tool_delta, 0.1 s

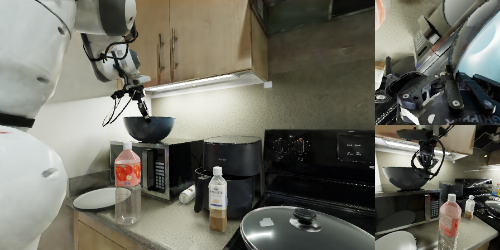R -190 -27 884, 29 91 28, -15 -25 96, 7. Camera 316, 0 0 100, 100 1 0

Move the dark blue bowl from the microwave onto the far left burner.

R477484463500499500493
